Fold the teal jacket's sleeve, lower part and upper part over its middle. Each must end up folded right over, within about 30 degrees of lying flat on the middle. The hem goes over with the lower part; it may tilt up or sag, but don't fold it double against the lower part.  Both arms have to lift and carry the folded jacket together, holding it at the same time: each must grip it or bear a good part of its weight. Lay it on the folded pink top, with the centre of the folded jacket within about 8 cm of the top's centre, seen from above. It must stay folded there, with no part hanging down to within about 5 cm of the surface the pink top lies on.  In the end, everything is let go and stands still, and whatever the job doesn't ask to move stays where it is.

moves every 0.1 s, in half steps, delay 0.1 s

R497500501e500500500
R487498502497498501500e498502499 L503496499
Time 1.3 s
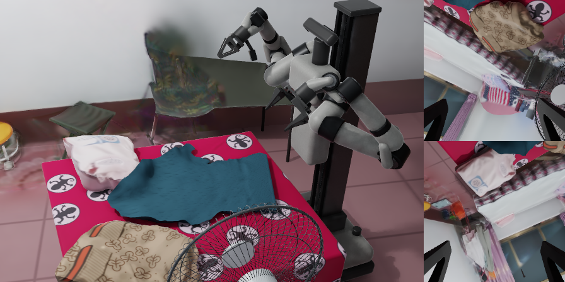C534 R510707699428562470504461408090e579737767 L553707583426563475559542431089e650737580

R472496507492498504500e496504499 L503496499
R459496513488498504500e494508498
R448496519485498505500e492512497
R437500526483498505500e489514496
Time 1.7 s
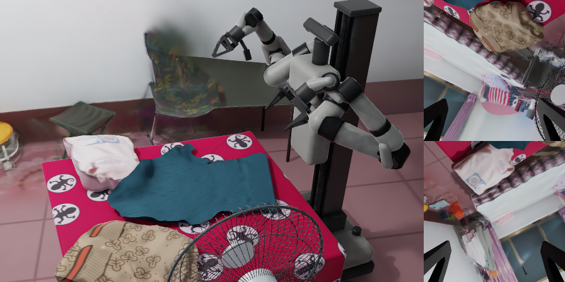C534 R503707702427560467504456411090e578738767 L553707583426563475559542431089e650737580

R430510530483498505500e489516496
R424522532482498504500e489518496
R422536533482496502500e488522493
R422552533485496501500e486524493
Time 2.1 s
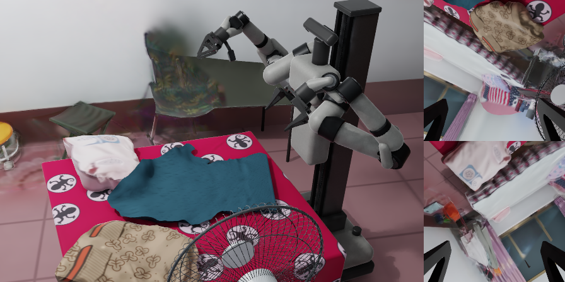C534 R488712708426554460505445417090e576742766 L553707583426563475559542431089e650737580

R425570530485494499500e484524490
R432588524487492495500e484524490
R441604517490490492500e485526488
R456616505491486490500e484526486
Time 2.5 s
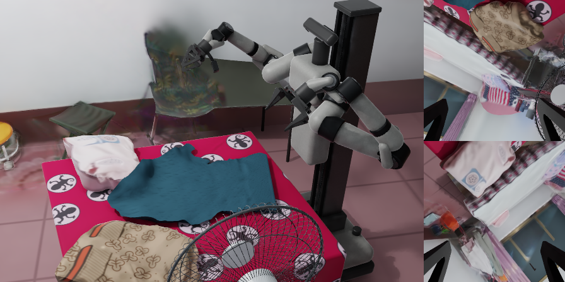C534 R472730714430553452506437423090e573747764 L553707583426563475559542431089e650737580

R470626493492484486500e484526486
R485632484493484485500e487526484
R500632472494480483500e487524484
R512630466494478481500e485522484
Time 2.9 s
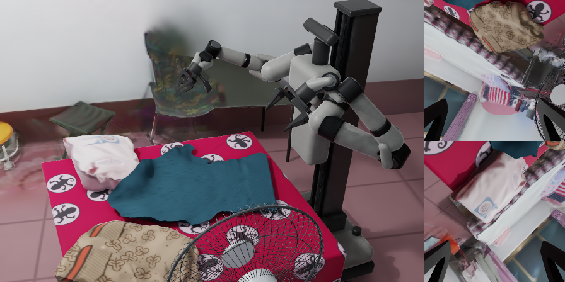C534 R467758713442558443506433426090e570752761 L553707583426563475559542431089e650737580

R524620462494478481500e487520483
R534606459494478483500e489518483
R538594461495480483500e490516486
R538580465495482483500e490512488
